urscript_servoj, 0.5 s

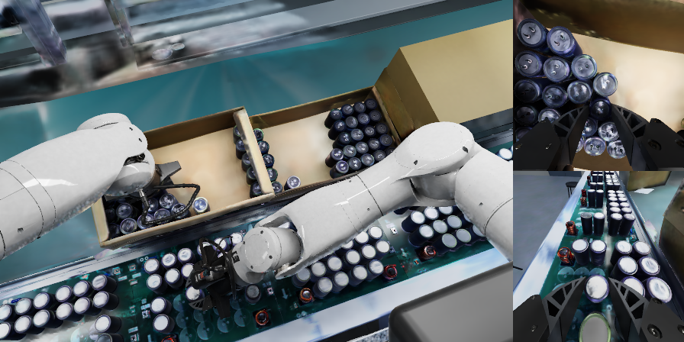R joints -29 -80 -23 -92 61 20 -6, 230 233 62, 0 73 -68, 100 1 0, 35. L joints 150 43 -124 -104 -160 20 41, 447 253 174, 24 1 -97, 18 -98 3, 42. Camera 98 129 834, 44 -14 -89, -31 -95 0
servoj([-0.5147, -1.4015, -0.3976, -1.6123, 1.0661, 0.3538, -0.0981]) # right
rq_move(156) # right
servoj([2.6143, 0.7583, -2.1668, -1.8118, -2.7944, 0.3490, 0.7205]) # left
rq_move(137) # left

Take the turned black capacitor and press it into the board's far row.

servoj([-0.5260, -1.4082, -0.4076, -1.5888, 1.0567, 0.3409, -0.0920]) # right
rq_move(255) # right
servoj([2.6377, 0.7669, -2.1692, -1.7981, -2.7890, 0.3366, 0.7112]) # left
rq_move(140) # left
